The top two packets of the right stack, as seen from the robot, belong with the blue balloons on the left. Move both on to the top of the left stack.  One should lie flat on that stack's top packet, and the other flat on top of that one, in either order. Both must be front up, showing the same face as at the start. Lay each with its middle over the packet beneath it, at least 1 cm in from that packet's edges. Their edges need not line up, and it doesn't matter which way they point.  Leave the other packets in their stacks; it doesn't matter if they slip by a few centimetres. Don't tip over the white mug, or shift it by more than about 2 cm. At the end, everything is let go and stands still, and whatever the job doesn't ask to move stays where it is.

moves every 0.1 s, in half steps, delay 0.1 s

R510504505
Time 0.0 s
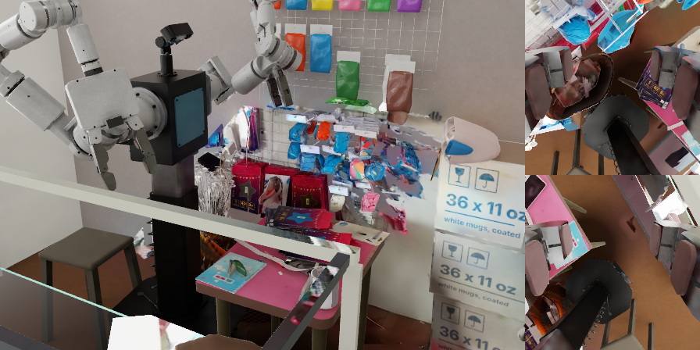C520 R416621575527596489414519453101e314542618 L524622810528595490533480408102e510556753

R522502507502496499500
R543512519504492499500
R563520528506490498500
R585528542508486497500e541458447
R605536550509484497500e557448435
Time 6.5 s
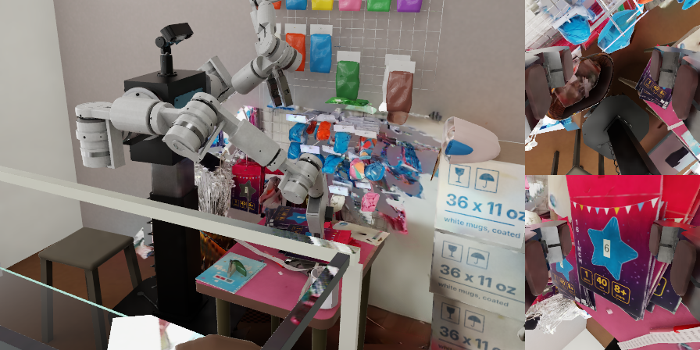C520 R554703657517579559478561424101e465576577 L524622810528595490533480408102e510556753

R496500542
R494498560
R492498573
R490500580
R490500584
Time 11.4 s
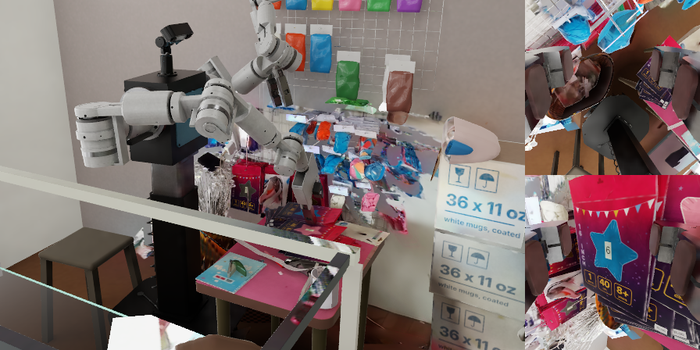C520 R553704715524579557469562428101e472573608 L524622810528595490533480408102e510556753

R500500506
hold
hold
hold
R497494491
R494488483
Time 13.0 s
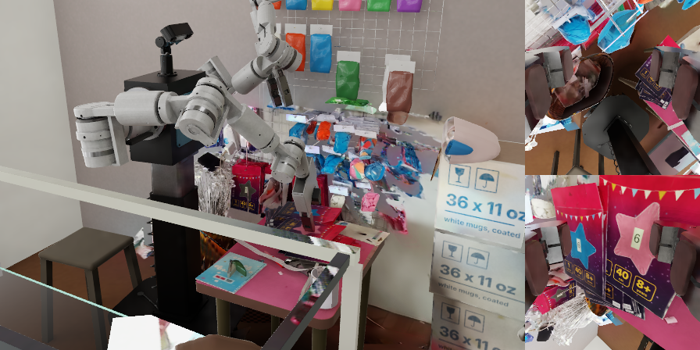C520 R549701691520579558473562426101e467569590 L524622810528595490533480408102e510556753

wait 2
R499506498
R499514498
R499514498
R499512498500498500500
R502506476
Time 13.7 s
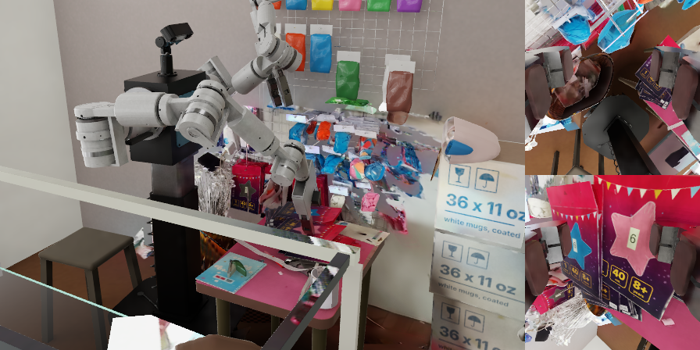C520 R548703691520579558473562426101e468571589 L524622810528595490533480408102e510556753

R505502456
R508500446500498500500
R508500444
R507500459
R505500473
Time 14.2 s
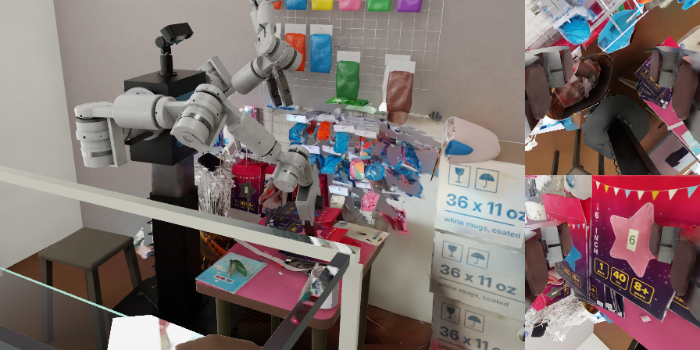C520 R550703679519579559474562426101e466573584 L524622810528595490533480408102e510556753

R503500486
R502500495
hold
hold
R499502490
R499502479500498500500
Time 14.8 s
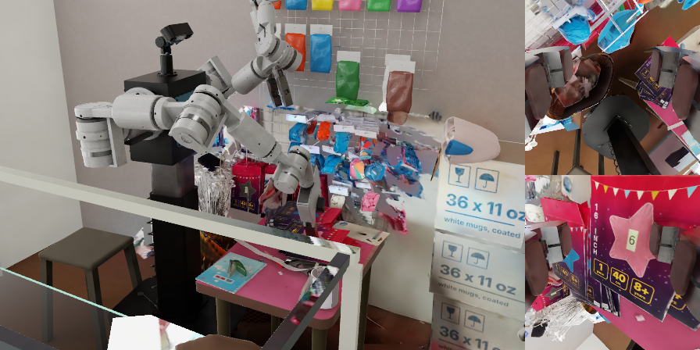C520 R551703677519579559475562426101e466573582 L524622810528595490533480408102e510556753

R501500468
R502500459
R502500457500498500500
R502500459
R502500470
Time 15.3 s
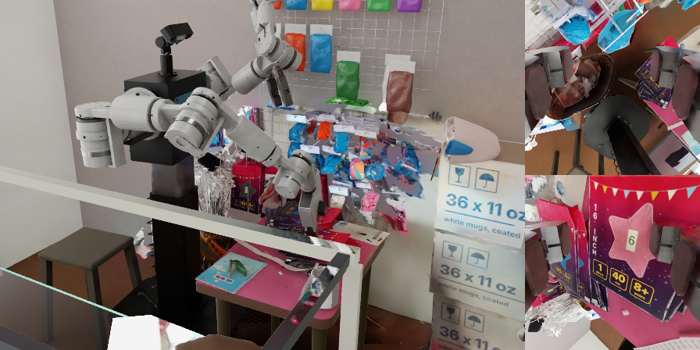C520 R550703668518579559476562425101e465574578 L524622810528595490533480408102e510556753

R501500480
R501500491
hold
hold
hold
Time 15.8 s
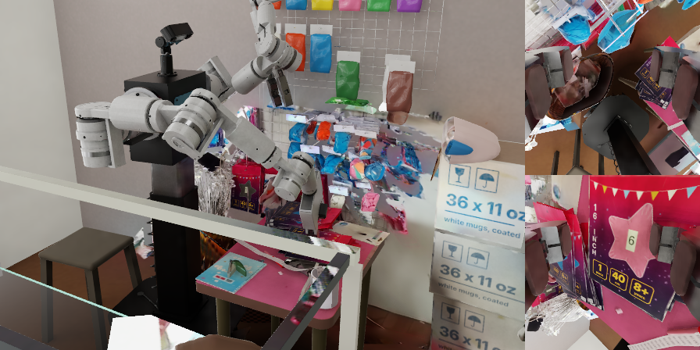C520 R551703664518579559476562425101e464574576 L524622810528595490533480408102e510556753

R500492500
R500482500
R500476500
R500472500
R501446497
R501422496
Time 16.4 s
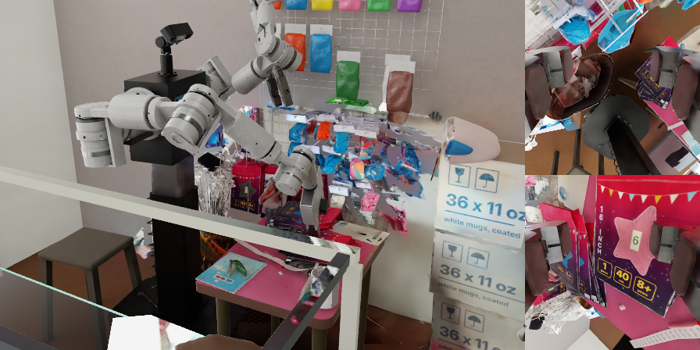C520 R551698664518579559476562425101e462570577 L524622810528595490533480408102e510556753

R500408489
R496404482
R494424472
R492448465
R492478471
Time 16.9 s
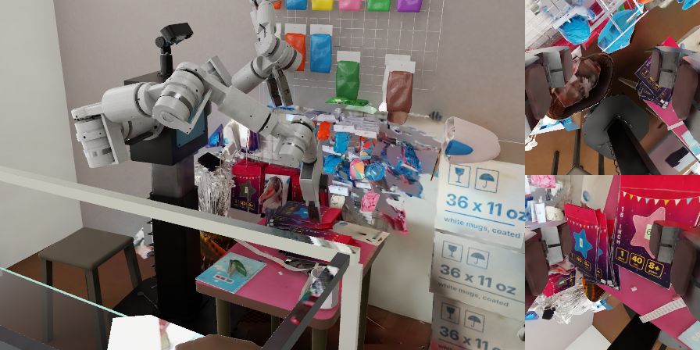C520 R549676659518579559477562425101e456557576 L524622810528595490533480408102e510556753

R495498480
R497502491
hold
hold
hold
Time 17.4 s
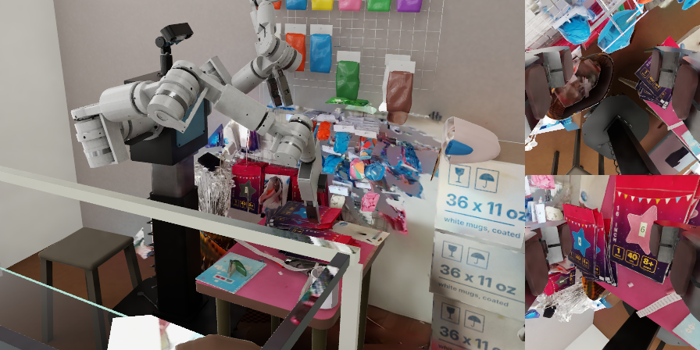C520 R548675655518579559476562425101e454556574 L524622810528595490533480408102e510556753

hold
hold
hold
hold
hold
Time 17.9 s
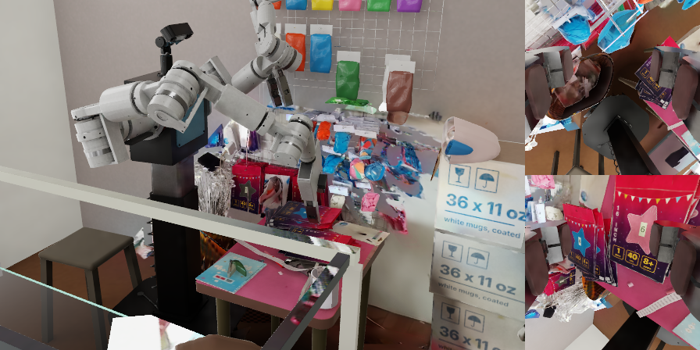C520 R548675656518579559476562425101e454556574 L524622810528595490533480408102e510556753

hold
hold
hold
hold
hold
